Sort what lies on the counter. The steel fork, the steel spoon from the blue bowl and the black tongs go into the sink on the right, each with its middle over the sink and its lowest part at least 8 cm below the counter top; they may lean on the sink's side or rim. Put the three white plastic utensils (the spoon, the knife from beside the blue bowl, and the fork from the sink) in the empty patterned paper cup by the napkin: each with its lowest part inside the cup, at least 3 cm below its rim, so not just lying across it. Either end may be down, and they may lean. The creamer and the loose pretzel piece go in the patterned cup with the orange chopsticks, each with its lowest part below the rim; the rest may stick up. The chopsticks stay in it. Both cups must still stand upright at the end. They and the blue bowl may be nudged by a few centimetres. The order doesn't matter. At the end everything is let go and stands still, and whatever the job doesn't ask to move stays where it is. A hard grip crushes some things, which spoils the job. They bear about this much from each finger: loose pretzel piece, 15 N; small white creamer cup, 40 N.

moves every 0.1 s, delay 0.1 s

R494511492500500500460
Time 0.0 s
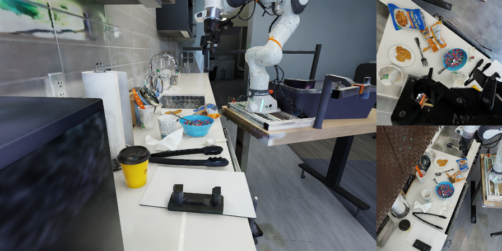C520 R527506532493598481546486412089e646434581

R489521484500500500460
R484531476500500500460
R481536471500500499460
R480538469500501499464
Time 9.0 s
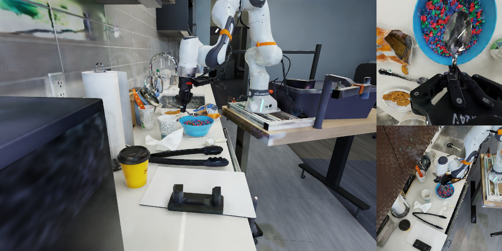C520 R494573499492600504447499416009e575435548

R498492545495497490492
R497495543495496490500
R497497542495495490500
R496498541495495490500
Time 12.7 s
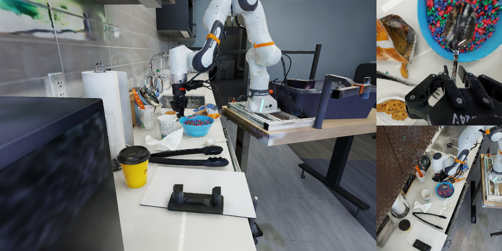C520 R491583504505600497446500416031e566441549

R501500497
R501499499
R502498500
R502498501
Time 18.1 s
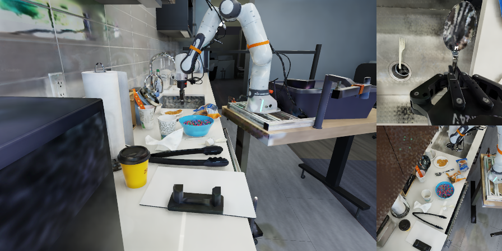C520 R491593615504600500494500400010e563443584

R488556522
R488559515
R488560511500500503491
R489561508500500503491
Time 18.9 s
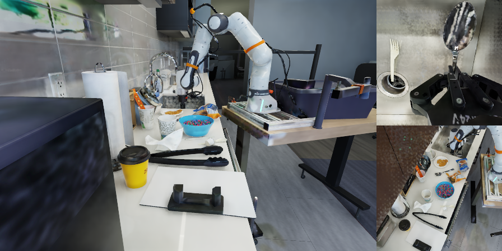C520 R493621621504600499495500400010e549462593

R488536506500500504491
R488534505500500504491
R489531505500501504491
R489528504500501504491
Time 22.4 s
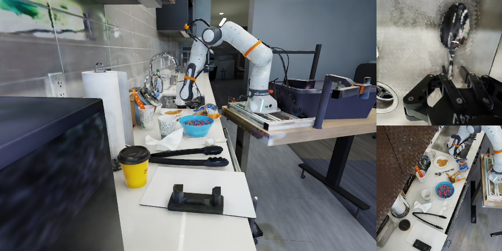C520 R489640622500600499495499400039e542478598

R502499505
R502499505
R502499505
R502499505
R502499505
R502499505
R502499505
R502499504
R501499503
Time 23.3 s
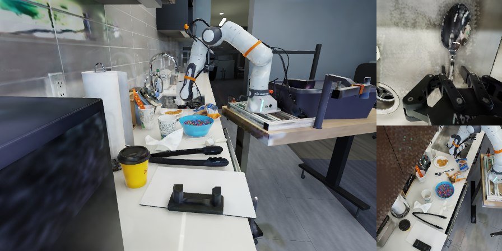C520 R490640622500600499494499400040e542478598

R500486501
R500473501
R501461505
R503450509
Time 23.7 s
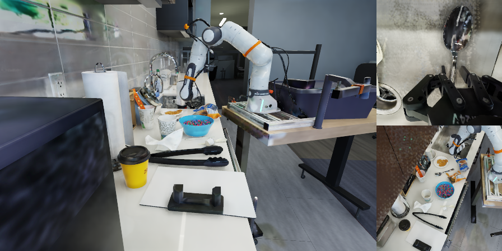C520 R490639624501600500494500400040e542477598

R508448516
R514450521
R518458526
R520465529
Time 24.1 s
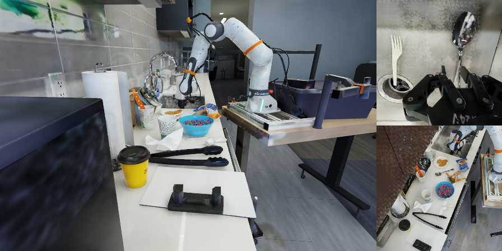C520 R490629630501600500493500400040e546471599

R520471531
R519475532
R518478532500498501500
R516479533500498502500
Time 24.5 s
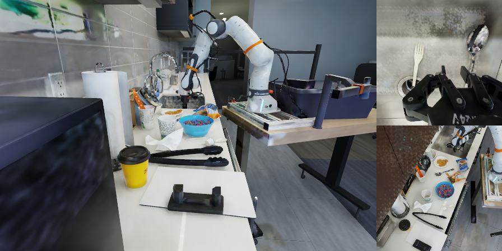C520 R496624642501600499492500400040e551467604

R514483533500499504500
R511486533500500505500
R504488521500500505500
R500493518501504506500
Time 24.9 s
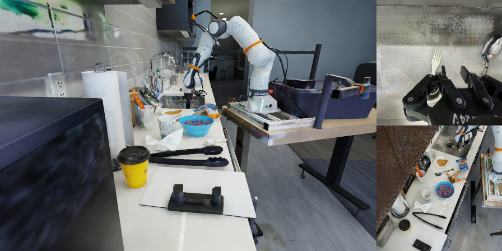C520 R502622652499600500492500400040e555466609

R496498515501508506500
R494502515501509506500
R492503511501507506500
R491507508502507505500
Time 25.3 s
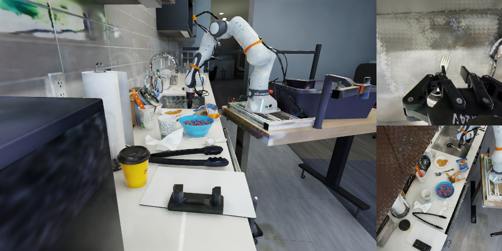C520 R505622659497600499485499401040e558467613

R489508504502507505500
R488509501502507505500
R488508501502506505500
R488507501502506505500
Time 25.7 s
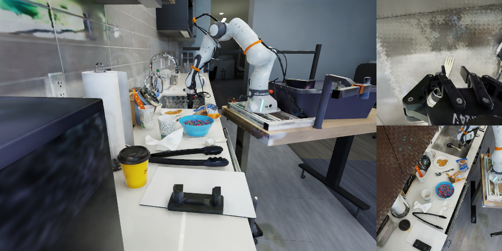C520 R506625661495600500479499402040e558469615

R489506502502506505500
R489506502502506504500
R489503502502505504500
R488500501502504504500
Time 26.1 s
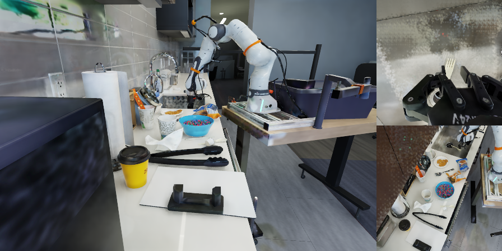C520 R506629661494600501475499403040e557472616

R488498501502503504500
R488496501502502504500
R489495500501502503500
R489495500501502503500
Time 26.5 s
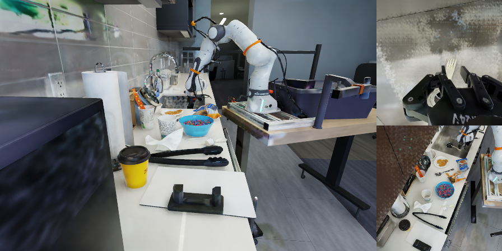C520 R506630662493600501474499403040e557473616

R491496499501501503500
R495497500
R498498500
hold
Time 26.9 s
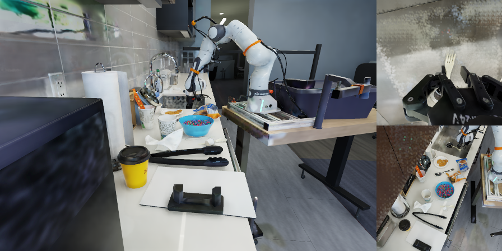C520 R503629662490600502473500404040e557473617

R502500499
R502500498
R502500498
R502500498
R502500499
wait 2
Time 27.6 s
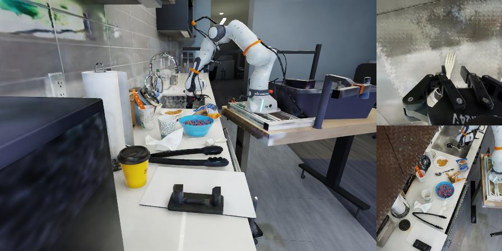C520 R503629662490599502472500404040e557473617

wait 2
R500508500
R499515501
R499517501
R498521502
R496521503
R494519504
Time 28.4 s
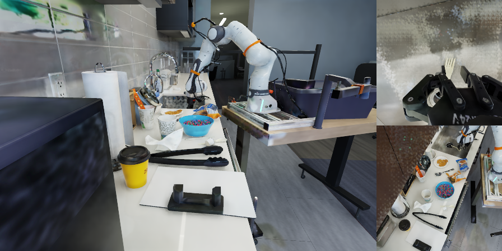C520 R504632661491600502472499404040e557475618

R494518505
R494516505
R494513505
R494510505
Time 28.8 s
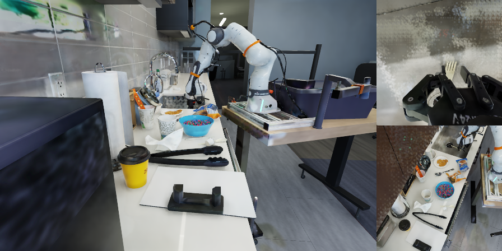C520 R504636661491600502472499404040e556478618

R494509505
R494508504
R495509504
R495509504
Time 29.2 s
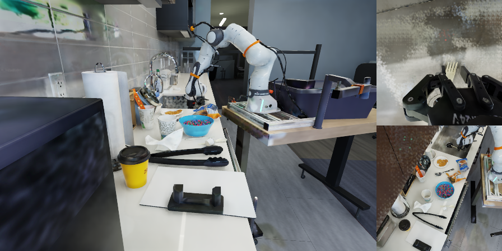C520 R504637661491600502472499404040e555480619

R495509504
R495508504
R495507504
R495506504
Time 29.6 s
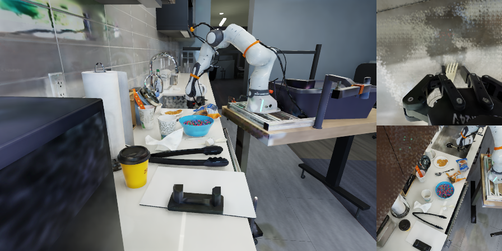C520 R504639661491600502472499404040e555481619

R495505504
R496504504
R498503502
R499502501
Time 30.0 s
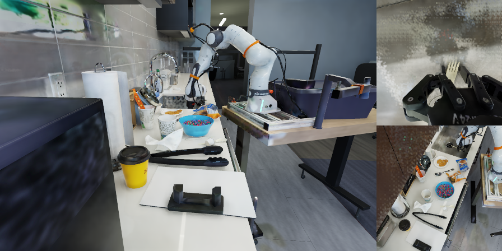C520 R503639662490599503472500404040e555482619

hold
R501502499
R501502499
R501502499
R501502499
R501502499
R501502499
R501502499
R501502499
R501500499500500499460
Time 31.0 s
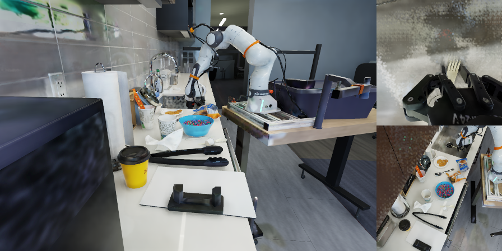C520 R502639662490599503473500404040e555482619

R501499499500500499460
R502499498500500499463
R503499497499500499473
R504496496499501499477
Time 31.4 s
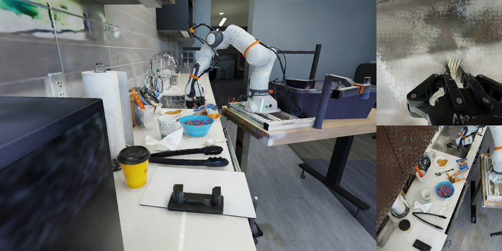C520 R502639663490599503473500404023e555482619

R504496496499501499477
R503477496499501499477
R503458495
R501440484
R499424472
R502434471
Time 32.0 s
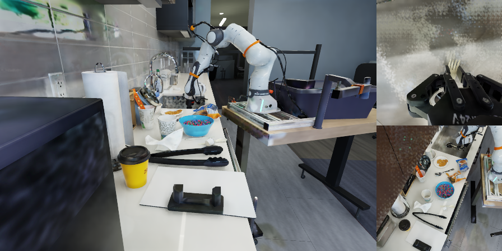C520 R501634663489599504474501404023e556478618

R503432463
R505431458499502498490
R504428454499503498490
R507441463499503498490
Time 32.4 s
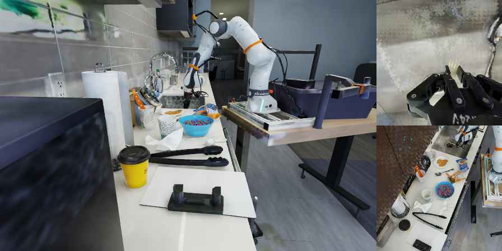C520 R497619655489599503475500403023e557465611

R507438462499504498490
R505439459499504498490
R501436452499504498490
R501442447499504497490
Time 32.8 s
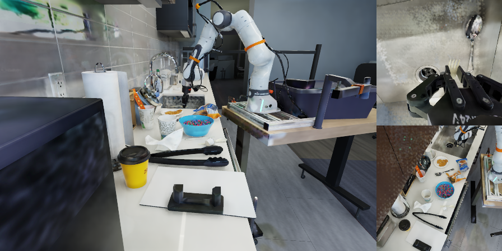C520 R494605645489599502476500403023e560454601

R505450445499504496490
R509458447499504495490
R512464450499504494490
R514467452499504493490
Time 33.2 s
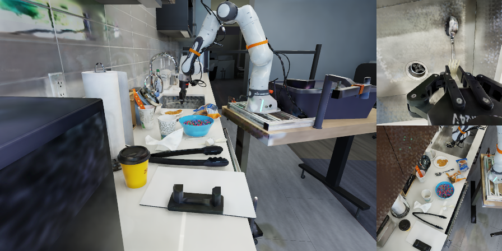C520 R490595631492600501476499403023e562446591

R513468453499504493490
R513468453499504493490
R513467452498505493490
R513468453498505493490
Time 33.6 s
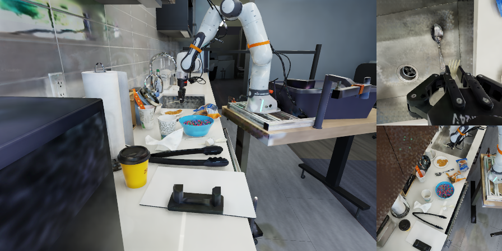C520 R490589616499600500475499403023e565442583

R513468453498507492490
R513468453499509492490
R512469453499510492490
R510469453498511492490
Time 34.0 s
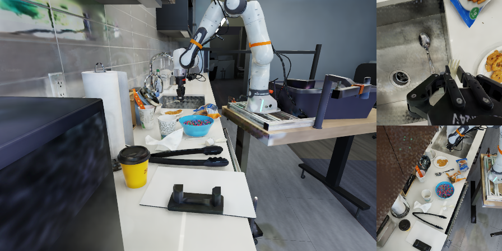C520 R490584602506600497471499404023e567439577

R509469453498511491490
R508470453497512492490
R506470451497513492490
R506470449496513492490
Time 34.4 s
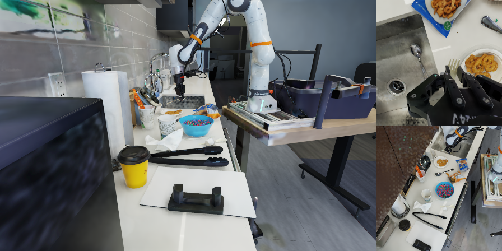C520 R491579589514599495464501407023e569437573

R506471448495514492490
R506471447494514492490
R506471446494515491490
R506471447494515491490
